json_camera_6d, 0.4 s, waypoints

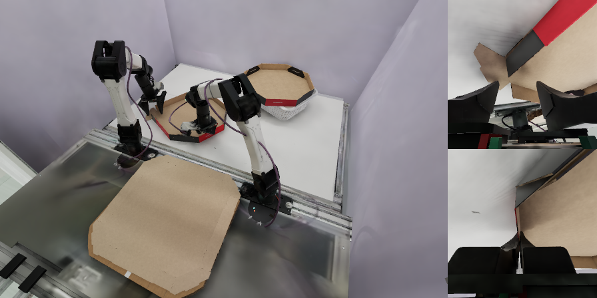R -57 -77 1031, 2 68 73, -60 -58 55, 1. L -363 -196 1130, 20 68 71, 97 -5 -22, 76. Camera 735, 0 -67 -74
{"right": {"position": [-0.057, -0.077, 1.031], "rotation": [-0.796, 0.453, -0.401, -0.605, -0.576, 0.551], "gripper": 0.001}, "left": {"position": [-0.363, -0.196, 1.130], "rotation": [0.115, -0.735, 0.669, 0.973, -0.050, -0.223], "gripper": 0.076}}

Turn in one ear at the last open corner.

{"right": {"position": [-0.057, -0.077, 1.031], "rotation": [-0.794, 0.455, -0.403, -0.608, -0.582, 0.540], "gripper": 0.000}, "left": {"position": [-0.358, -0.158, 1.099], "rotation": [0.118, -0.726, 0.678, 0.993, 0.094, -0.073], "gripper": 0.082}}
